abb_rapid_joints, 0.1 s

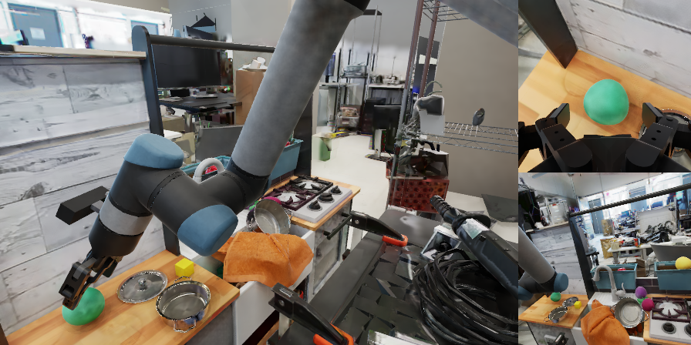R joints -169 -32 97 -182 -76 -15, 677 335 187, 39 34 -86, 52 -85 -9, 82. Camera 181 459 550, 61 -72 -34, -76 -65 0
MoveAbsJ [-168.8,-32.3,96.6,-182.0,-75.5,-15.2], vmax, fine, tool0;
g_MoveTo 81.7;

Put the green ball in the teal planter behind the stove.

MoveAbsJ [-168.5,-30.0,94.6,-182.4,-75.6,-14.9], vmax, fine, tool0;
g_MoveTo 81.9;
